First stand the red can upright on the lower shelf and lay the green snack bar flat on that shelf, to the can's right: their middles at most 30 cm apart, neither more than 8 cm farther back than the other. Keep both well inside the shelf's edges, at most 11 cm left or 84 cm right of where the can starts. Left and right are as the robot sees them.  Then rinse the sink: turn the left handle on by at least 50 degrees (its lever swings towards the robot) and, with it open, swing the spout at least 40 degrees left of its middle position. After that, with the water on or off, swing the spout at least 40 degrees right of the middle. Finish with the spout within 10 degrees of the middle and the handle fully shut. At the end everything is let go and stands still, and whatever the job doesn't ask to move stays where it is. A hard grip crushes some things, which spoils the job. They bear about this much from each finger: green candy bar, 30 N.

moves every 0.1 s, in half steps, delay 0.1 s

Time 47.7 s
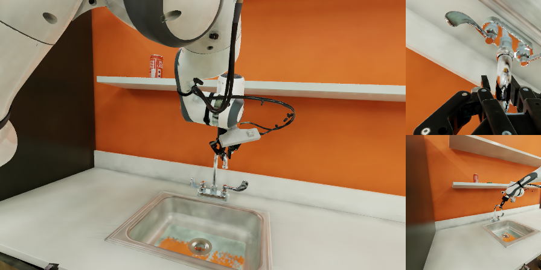C510 R527558450507587549406523473028e481466316

R512496496
R511496494
R511496494
R508496494
R505498496
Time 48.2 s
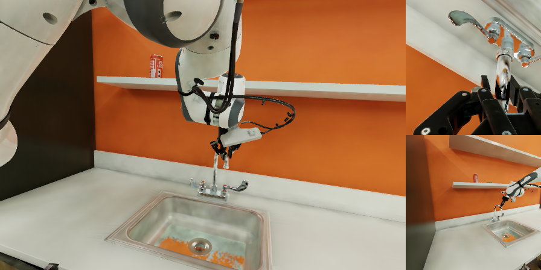C510 R528557450508587549407524472028e481466316

R502500496
hold
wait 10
R492500496500508503500
R487500493499516506500
R473500488497534512500
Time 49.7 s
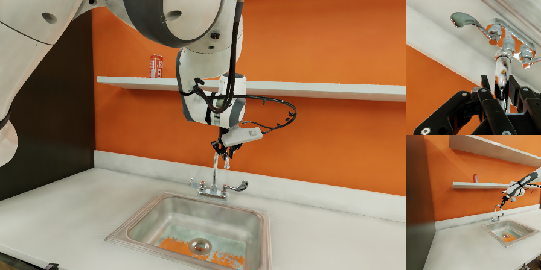C510 R529557450508587549407524473028e481465316

R458500485498550517500
R437498488500568523500
R424494494503580526500
R416492500507588528500
R407494507509590528500
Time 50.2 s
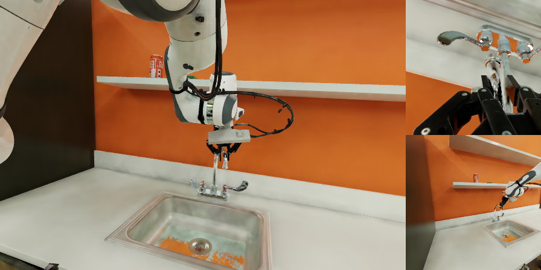C510 R524558447514589543401513505028e473460319

R407494517513584526500
R409496523517578525500
R423498525518562519500
R437502524515546516500
R454506519511528511500
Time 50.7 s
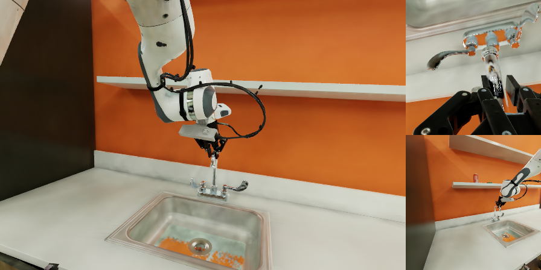C510 R514556448523589538414501551028e460452325

R465510514509516508500
R473512508507502505532
R474514503504492502532
R470514488502490503530
R466516476501488502520
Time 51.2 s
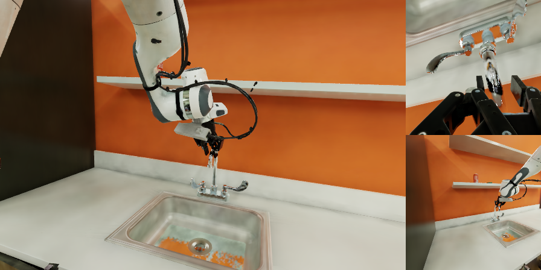C510 R512555449525589539418498557045e457451325

R452516451501490504510
R434516432501494504500
R416536429
R403556431501500502500
R397584453500504500500
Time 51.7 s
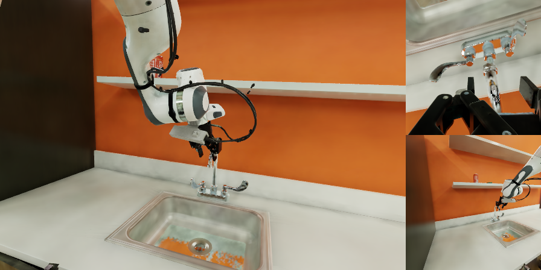C510 R508558441524589539416499554060e453448322

R400602477499508498500
R407614504500510500500
R416618525500510503500
R443610547501506504500
R468600563502502506500
